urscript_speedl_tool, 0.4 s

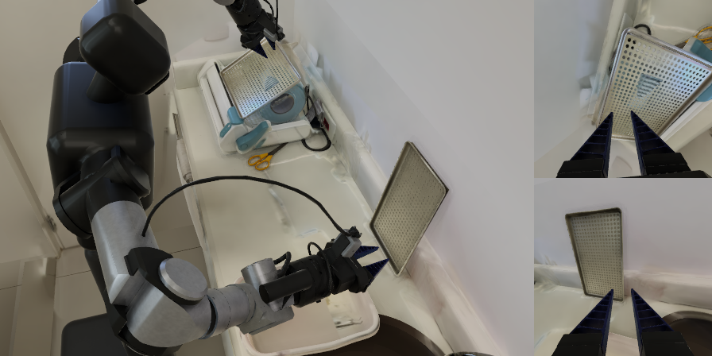R 244 838 633, 86 12 49, 49 4 -87, 33. L 7 736 1329, 42 88 20, -67 45 -59, 34. Camera 997, 0 69 72, 100 0 0

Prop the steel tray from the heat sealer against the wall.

speedl(in_tool([0.000, 0.000, 0.000, 0.00, 0.00, 0.00]), a=5) # right
rq_move(172) # right
speedl(in_tool([-0.002, -0.036, 0.015, 0.04, -0.07, 0.28]), a=5) # left
rq_move(174) # left
